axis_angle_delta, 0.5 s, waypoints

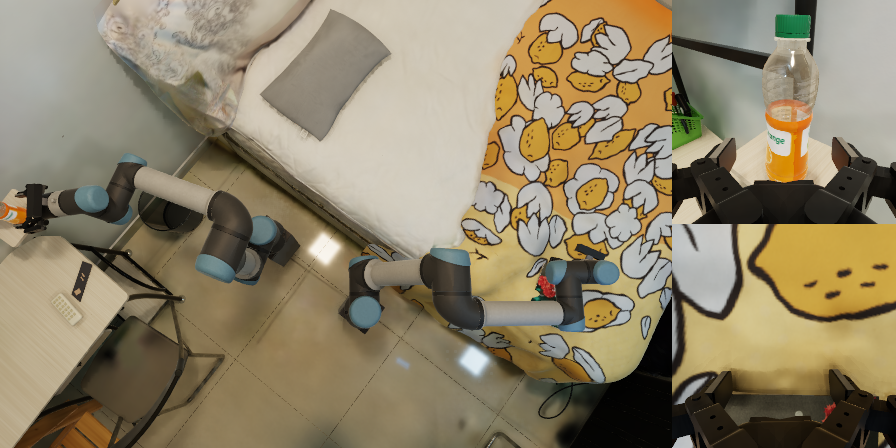R 585 -734 -76, 13 3 -99, 23 -97 0, 84. L -405 784 269, -64 71 -29, 74 67 0, 85. Camera -13 -123 1558, 12 10 -99, 61 -79 0

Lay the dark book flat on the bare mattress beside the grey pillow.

right position: -1.0 -0.2 2.0; rotation: 0.03 -0.40 -0.92 0.8; gripper: 8.4
left position: 4.1 -4.5 0.5; rotation: 0.65 0.51 -0.57 0.7
